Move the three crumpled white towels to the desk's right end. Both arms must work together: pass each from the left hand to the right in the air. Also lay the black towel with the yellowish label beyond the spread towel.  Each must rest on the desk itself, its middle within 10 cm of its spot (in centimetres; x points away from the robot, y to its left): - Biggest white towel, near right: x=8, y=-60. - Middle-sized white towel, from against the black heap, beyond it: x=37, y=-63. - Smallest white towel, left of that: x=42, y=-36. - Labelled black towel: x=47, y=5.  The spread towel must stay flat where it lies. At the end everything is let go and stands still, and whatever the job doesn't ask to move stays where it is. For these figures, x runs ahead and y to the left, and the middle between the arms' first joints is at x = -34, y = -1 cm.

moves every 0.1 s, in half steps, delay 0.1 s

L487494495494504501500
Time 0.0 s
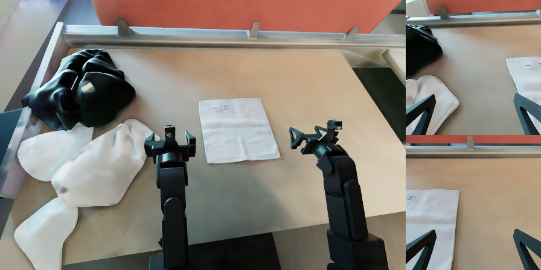C562 R609632330491538592599500510099e631641215 L489629318488536592599503512099e490640201

L475488489488508501500
L449468484487512507500
L433454485487514509500
L427448484485514510500
L432452482483514510500
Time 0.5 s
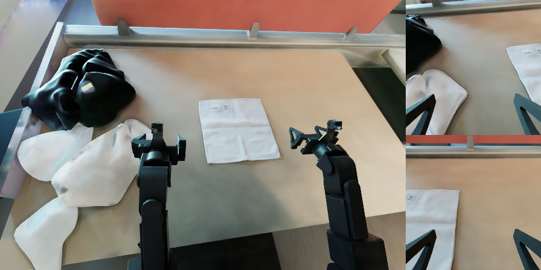C562 R609632330491538592599500510099e631641215 L480627313498551586600504500099e477635201

L430456482483514510500
L428462482483514510500
L422470481483512510500
L420482481481512508500
L416494479477512508500
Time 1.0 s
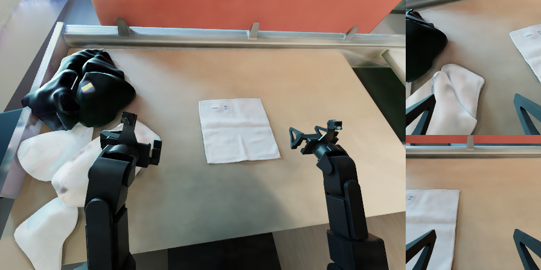C562 R609632330491538592599500510099e631641215 L466619308508565576598507484099e456623201

L414496479473512509500
L414500479473514509500e407400490
L414500480475514509500e409390488
L412514472471514511500
L420522473471512507500
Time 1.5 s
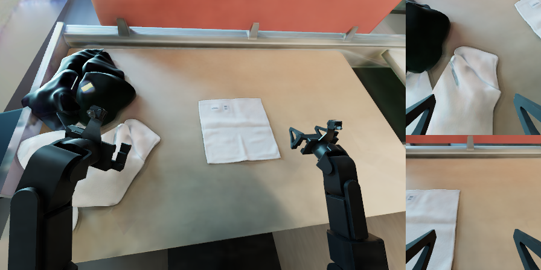C562 R609632330491538592599500510099e631641215 L448618302514580559594508467099e437602199

L420524475471510505500e446404500
L418516477473512505500e445392504
L435508483483504510500
L447508488487502505500
L462512484486510500500e481446512
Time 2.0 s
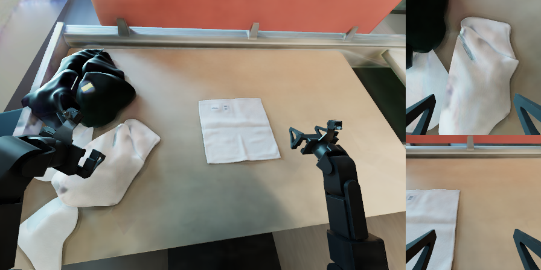C562 R609632330491538592599500510099e631641215 L436622297516589543590505456099e427585199

L445510484484504502500e476436516
L449498486487500507500
L466498494492500501500
L475504491492504501500
L469502491492502503500e489464511
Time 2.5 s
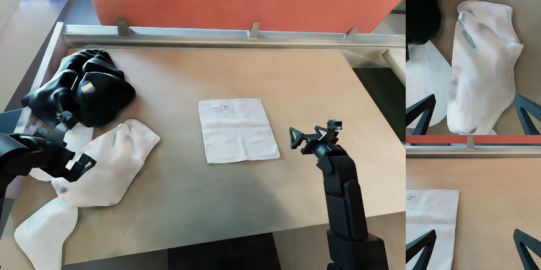C562 R609632330491538592599500510099e631641215 L428625294517593534587502451099e424578202

L469498491492502503500e489458509
L469496489492502503500
L473496493494500501500
L475502491494500501500
L477498493496500502500
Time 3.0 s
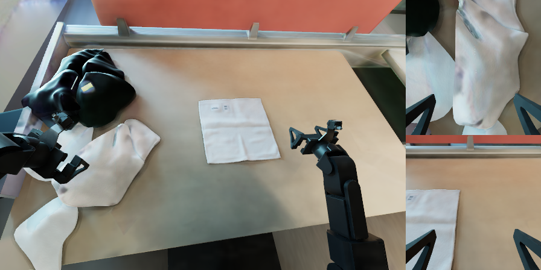C562 R609632330491538592599500510099e631641215 L424625293517594528586500449099e423574204

L482496496e493476505
L488496497e494476503
L487494495
L488494497
L490494497
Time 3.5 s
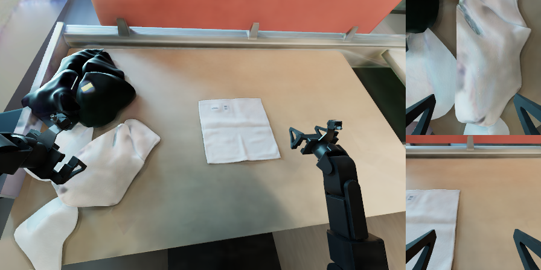C562 R609632330491538592599500510099e631641215 L423626292516595527586500448099e423572204

L490494499
L492494499
L494496499
hold
hold
hold
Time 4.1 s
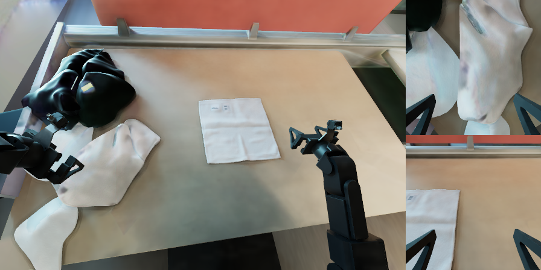C562 R609632330491538592599500510099e631641215 L422625292516595527586500449099e423572205

hold
L505512507
L508526515
L517544526500498498494
L531562534501498494494
L535572530499498494494
L525566525e513540528
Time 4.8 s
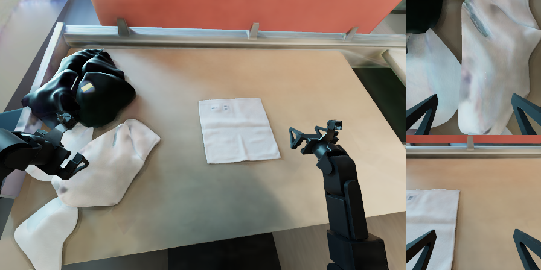C562 R609632330491538592599500510099e631641215 L424634297514595527587501450092e424577208

L518542516e508522517
L511538507
L511540507
L517544508
L517532506
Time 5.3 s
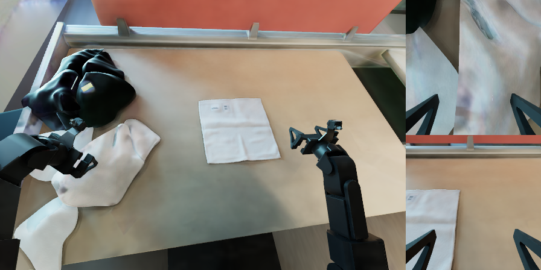C562 R609632330491538592599500510099e631641215 L424642299514595528587501451091e426581211

L516528504
L514528504
L514534502
L516540500
L516542498
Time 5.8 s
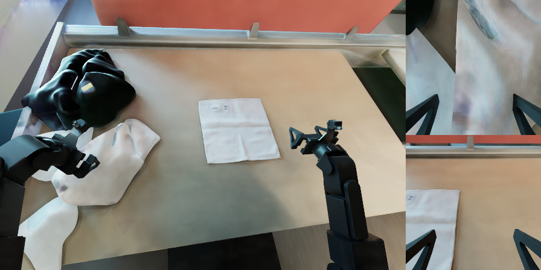C562 R609632330491538592599500510099e631641215 L424643300514594529587502451091e426583212

L518544498
L519546496
L521544494494500497460
L521540492494500497460
L519536490494500497460
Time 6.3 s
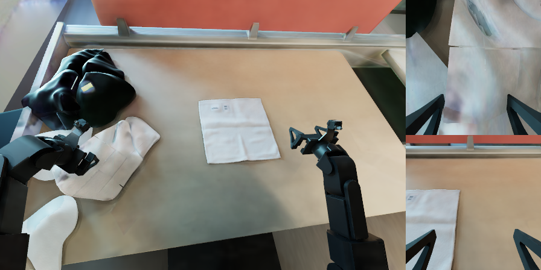C562 R609632330491538592599500510099e631641215 L424645301515594531587502451056e427584213

L515534488494502497460
L518536486492502497460
L516536486492502497460
L518536486492502497460
L516536486492502497490
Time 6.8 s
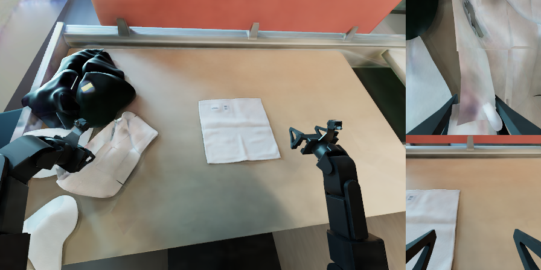C562 R609632330491538592599500510099e631641215 L424645302515594532587503451042e427584213

L518536486492502497490
L516536486492502499490
L518536486492500499490
L516536486492502499490
L518536484492502497490
L518536486492502497490
L518536486492502497490
L518536486492502497490
L518536484492502497490
L518536486492502497490
L518538484492502497490
L518536486492502497490
L518536486492502497490
L500500500500500500490
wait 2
L504508496
L504508496
R492496497507498495500 L506490497
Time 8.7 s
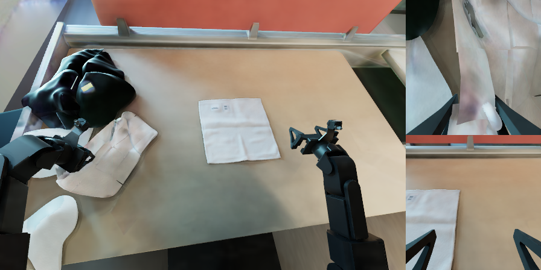C562 R609632330491538592599500510099e631641214 L424645302514594532588503452042e427583213

R483492492515496490500 L509472495
R468494484520492482500 L513450491
R458498475521490478500 L511434487502504502490
R455494473522490478500 L513426487504506502490
R454488475524490479500 L519426490504506500490
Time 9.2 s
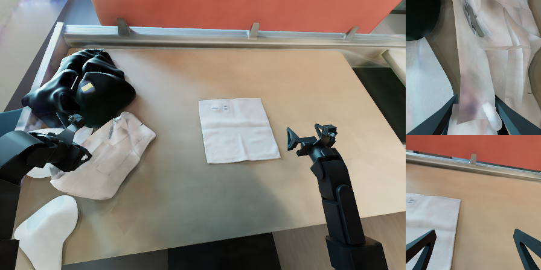C562 R603627328491519598597480513099e632640211 L425634300515594531588501452042e425579210

R452490475524490479500 L525430493504506502490
R454490475524490479500 L530430497504504502490
R454494475524490479500 L542432503502506500490
R456496475524490479500 L546434507504508500490
R456500477522490478500 L550436518506508499490e493466507
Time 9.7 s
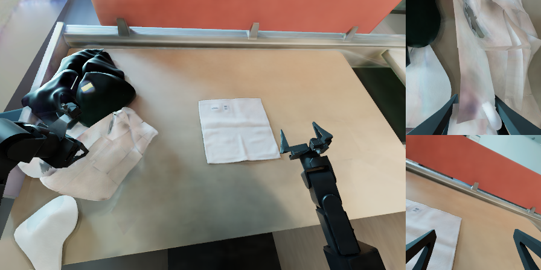C562 R593620324485493599590457511099e632640208 L432620298517594529587500451041e423572207

R456506477523492476500 L552432522508508501490e493462513
R456504477523490476500 L552438522506508505490
R456508477521490476500 L562446523504508500490
R458504477523492476500 L568446526506510497490
R458506479523490476500 L575450528507510495490e500486532
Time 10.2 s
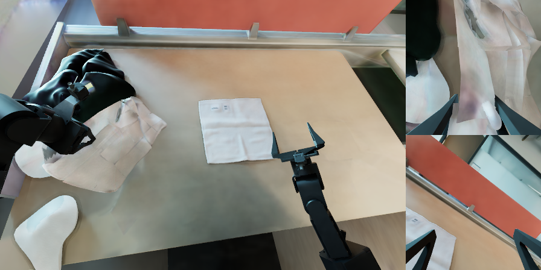C562 R583615319475472593578438502099e632640208 L442606303516594531586502449041e422568211

R458506479523490474500 L575454528506510497490e500480534
R460504482525490475500 L570452522506510501490
R460498484525490475500 L568454522504508498490
R459498485525492475500 L580458527506510497490
R459488487529490475500 L588462528507512495490e507492547
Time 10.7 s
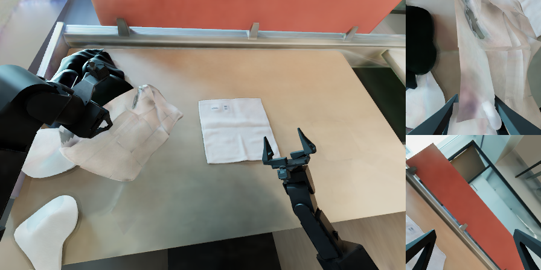C562 R573614313461458582563423490099e633640210 L456596308519593532585501447041e423567219

R457486489529490475500 L584464523506512497490e505478545
R459488489529490475500 L574464520506510501490
R459490487529490475500 L580470521504508498490
R459490489529492475500 L592476522504510496490
R461488490529492475500 L590476522506512497490e514486554
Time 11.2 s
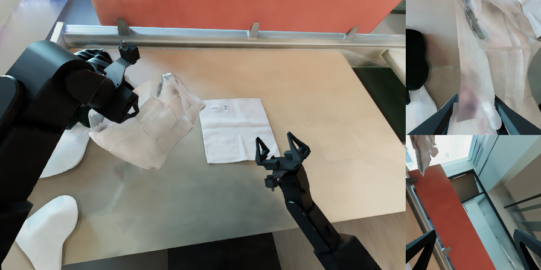C562 R563610308446448566547416472099e634640215 L472590313522592532583499445041e425566230

R459488487529490475500 L584476519506510499490e512474552
R461488488529490475500 L579476515504510500490
R476494495516494486500 L589484516504512498490
R492498501505498494500 L591488518504510498490
L589486516504510498490e522476557
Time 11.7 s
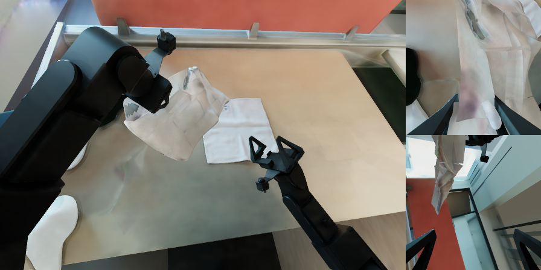C562 R556607306435446554537416460099e634640221 L489587318524591532582499442041e429565242

L587482516506510499490e522466555
L575482510506510501490
L574488508504510496490
L562492507502508498490e520476538
L540490504504506500490e510460523
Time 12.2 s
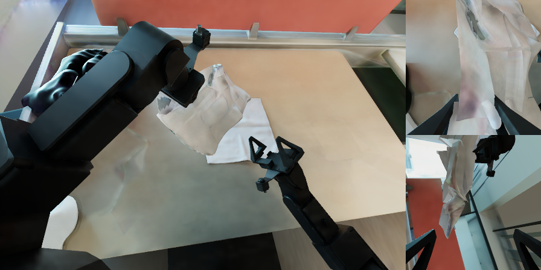C562 R556607305434446553536416460099e635640221 L504586322527591533580498440040e434561253

L532486501504506502490
L532490501
L538492500502506498490
L536490502504506498490e510462517
L530490501504506498490e507450513
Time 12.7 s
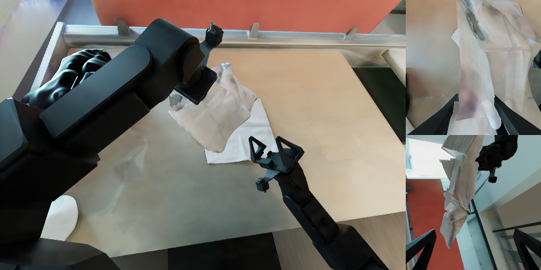C562 R556607305434446553536416459099e635640221 L509585323528590533579497439040e436556257

L520488500504504504490
L522492500
L524496499
L526492499502506498490e509476511
L520492498504506498490e505476507
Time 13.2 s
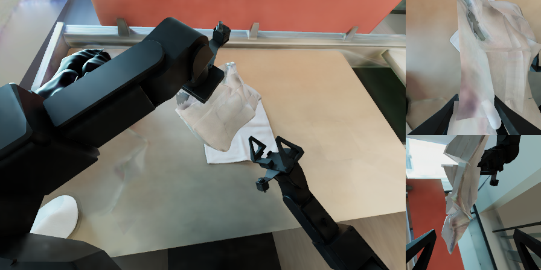C562 R556607305434446553536416459099e635640221 L512585324528590533579498438040e438551259

L508490499
L506494497
L508494497
L508494497
L506494497
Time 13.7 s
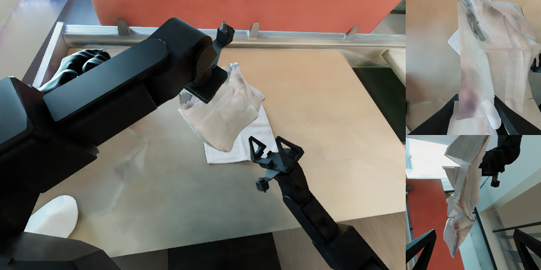C562 R556607305434446553536416459099e635640221 L513584323528590533578499438040e438549259

L504494498
L502496500
hold
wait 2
R487500511
R474500521
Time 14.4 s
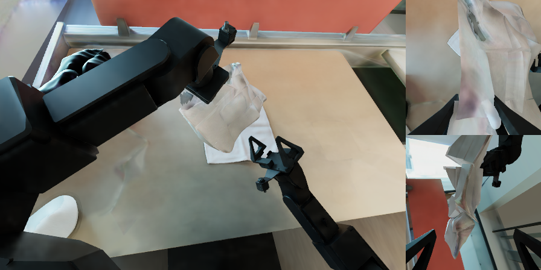C562 R555608306434447553535416459099e633640223 L513584323528590534578499437040e438549259

R458498536
R445494540
R437496543
R439498544
R439494546
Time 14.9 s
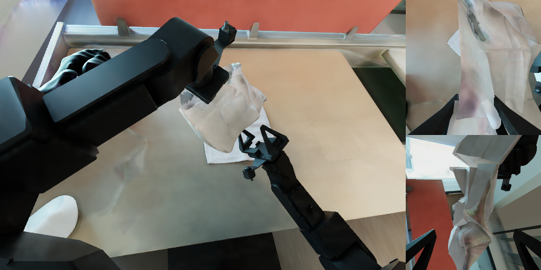C562 R544607316433447552534416458099e625640233 L513584323528590534578499437040e438548259

R437490543
R437482543
R437482539e457486560
R457488523e479488544
R462474512500494502500 L507504491
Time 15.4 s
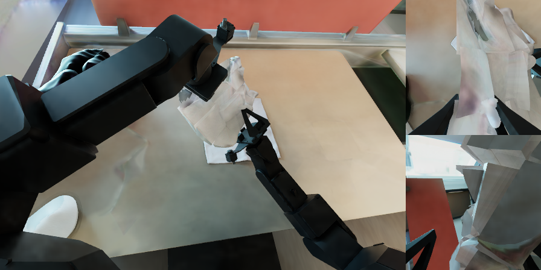C562 R533604326435447554534416458099e616638244 L511582325526589537579501439040e438548259

R465454510498494502500 L515510488496506500490
R478424498502494504500 L515510488496506500490
R492400481505496507500 L520512484496508500490
R497414475509496509460e510492517 L524518481494510499490
R500448482507496509460e510494515 L520516486494506499490
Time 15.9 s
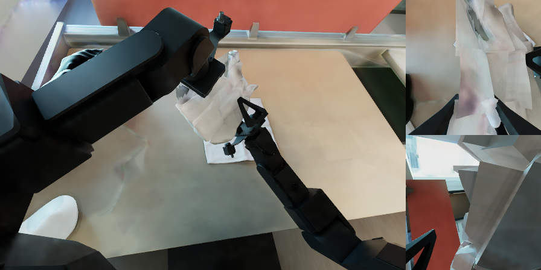C562 R531593327434447554535416459085e616637248 L512581325527589537579501438039e437547258

R497490492502496502460 L513514493
R496498498498498502460 L513510493
R494498497498498502460 L511508493
R494498497498498502460 L511508493
R494498497498498502460 L513508493
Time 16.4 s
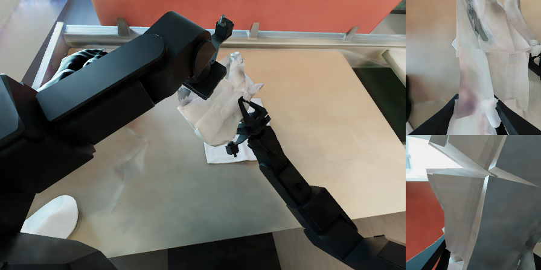C562 R532592326434446552536416458056e618636250 L512582325527589536579501439039e438548258

R494498497 L513506493
R492498499 L513506493
R492498497 L513506493
R494500499 L513506493
R494500499 L513506493
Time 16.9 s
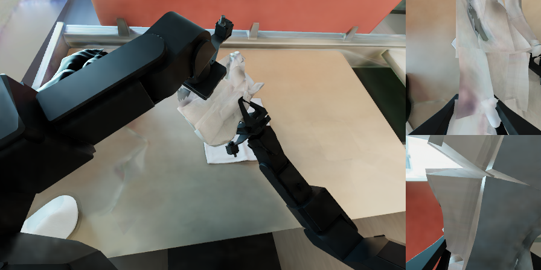C562 R532592326434446552536416458055e618636250 L512582325527589536579501439039e438548258

R492500499 L513506493
R492500499 L513506493
R492500499 L513506493
R492500499 L513506493
R492500499 L513506493
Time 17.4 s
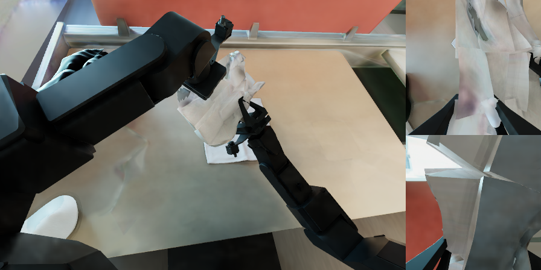C562 R532592326434446552536417458054e618636250 L512582325527589536579501439039e438548258

R492500499 L513506493
R492500499 L513506493
R492502499 L513506493
R492500499 L513504493
R492502499 L513504493
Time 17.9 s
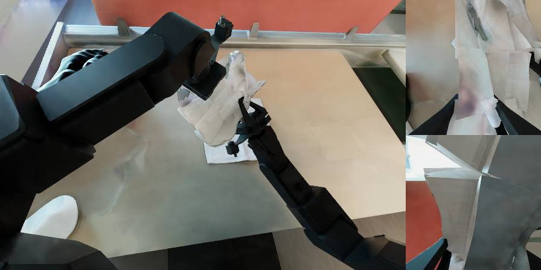C562 R532592326434446552536417458053e618636250 L511582325527589536579501439039e438548259

R488502497 L519508490498508500531
R484502496494498499490 L526510487498510500531
R484500496 L518494482498508500527
R489490489500498504460 L500476482498504500507e495466489
R489488489502496504460 L486454476e487450474
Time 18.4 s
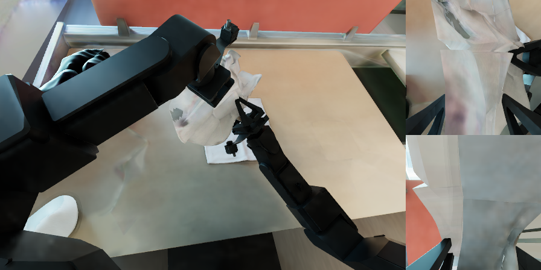C562 R532594327434449555533414461046e618636250 L514582322530590532577498436070e437547258

R487488489500496504460e503496510 L471444471504502504500
R507492493496502504490e516498504 L445462466506498505500
R529492495496504502490 L427480464506494503500
R561494499494508501490 L423498465506492503524
R571502496490510501490 L433506469506494503524e464486426
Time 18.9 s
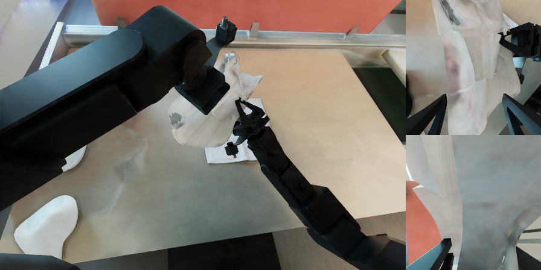C562 R533593326433451556532413463046e622636250 L507577312528590532574501432080e432541249

R583508495488514501490 L441514471504494502520e469486430
R585510493486514500490 L435518469502494504508
R585504493488514501490 L435512473506494503505
R585500493490514501490 L435516471504492502500
R585502493488512501490 L435522471502492502500
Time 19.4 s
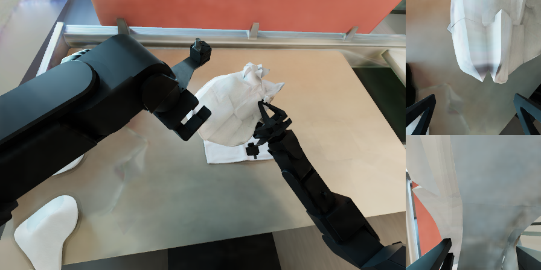C562 R551595327438459567526409468046e634636243 L497581304528590534573504431099e426541234

R585506493488512501490 L437528469500494502500
R585506491488514501490 L435528469500492502500
R583506493488514501490 L435524469502492504500
R581504491488514499490 L435526467502492504500
R583506493488514499490 L435526467502492502500
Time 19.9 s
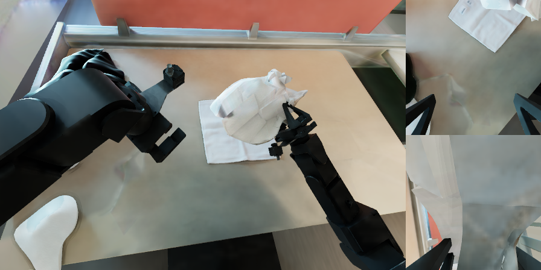C562 R570597327445469577521405476046e646634235 L486587297527590535572506430099e422542220

R581504491490514501490 L433526467500492502500
R581506491488514499490 L433526467500492504500
R581508491488512499490e554476464 L433526469502492504500
R583504491490514499490 L433526469502492504500
R581508493488514497490 L429526468500490504500
